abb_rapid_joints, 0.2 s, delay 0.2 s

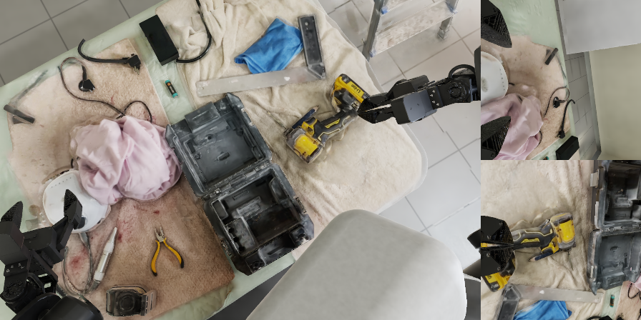R joints 13 -98 37 -113 -23 -4 13, 306 -351 124, 33 41 -85, 94 -17 28, 0. L joints 6 7 19 -117 -13 47 -43, 494 325 170, 80 -24 -55, -29 -96 1, 92. Camera 196 35 1076, 16 -10 -98, -52 -86 0
T_ROB_R: MoveAbsJ [13.0,-97.8,36.5,-113.1,-22.5,-4.5,13.1], vmax, fine, tool0;
T_ROB_R: g_MoveTo 0.0;
T_ROB_L: MoveAbsJ [6.1,6.5,18.7,-116.8,-13.0,46.7,-43.1], vmax, fine, tool0;
T_ROB_L: g_MoveTo 92.4;

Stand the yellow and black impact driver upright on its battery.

T_ROB_R: MoveAbsJ [12.5,-97.1,34.5,-117.1,-22.1,4.0,15.2], vmax, fine, tool0;
T_ROB_R: g_MoveTo 14.0;
